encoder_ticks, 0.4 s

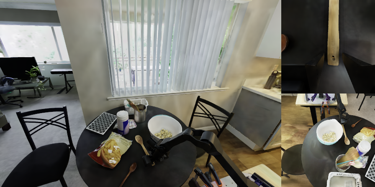R joints 36 141 85 -15 0 27, 400 285 18, 28 19 -94, 17 -97 -14, 39. Camera -83 519 810, 87 -25 -42, -27 -96 1
2453,3651,3015,1882,2052,2355,39

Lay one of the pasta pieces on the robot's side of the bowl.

2455,3634,3009,1871,2055,2358,38
